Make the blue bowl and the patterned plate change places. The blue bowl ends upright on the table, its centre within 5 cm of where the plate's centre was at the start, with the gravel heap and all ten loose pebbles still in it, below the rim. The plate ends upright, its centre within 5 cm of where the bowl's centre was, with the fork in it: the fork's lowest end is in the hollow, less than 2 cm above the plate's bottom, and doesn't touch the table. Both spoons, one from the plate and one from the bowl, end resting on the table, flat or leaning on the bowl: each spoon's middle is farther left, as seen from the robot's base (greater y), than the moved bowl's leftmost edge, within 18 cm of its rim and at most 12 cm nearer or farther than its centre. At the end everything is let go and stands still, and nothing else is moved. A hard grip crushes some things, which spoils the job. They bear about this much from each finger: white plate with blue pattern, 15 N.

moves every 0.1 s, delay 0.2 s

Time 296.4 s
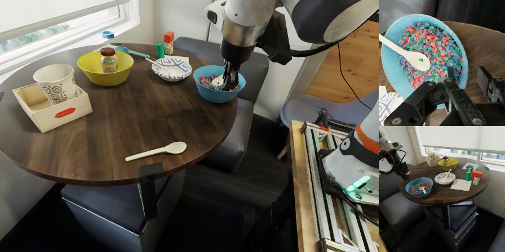C542 R531575382507592540494540409036e629455344

R502498492503488504494
R502498491503488504494
R499498492502490504495
R497498493502492504500
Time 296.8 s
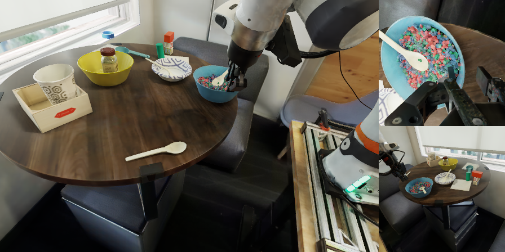C542 R533575381503591542503542409032e633455343

R495498495501494504500
R493499496501495504500
R493499496501495504500
R493499496501496504500
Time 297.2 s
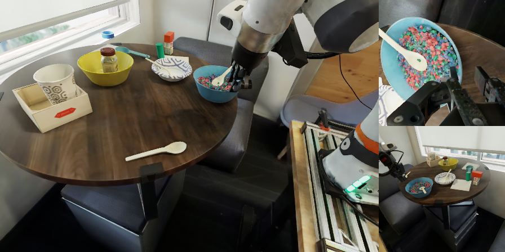C542 R535575380501590543506543410030e636455343

R495500497500497503500
R497500498
hold
hold
